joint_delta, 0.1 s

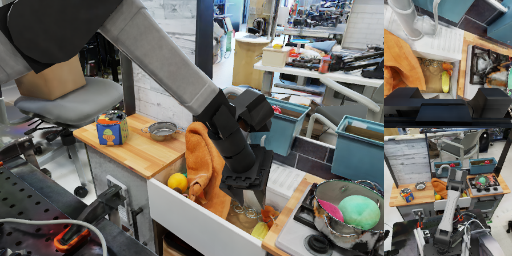R joints -22 157 110 -12 2 -35, 511 -245 199, 45 -23 -86, 13 -94 32, 46. Camera 117 -406 599, 68 56 -47, 64 -77 0

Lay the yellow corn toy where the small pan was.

R506532548494510472499
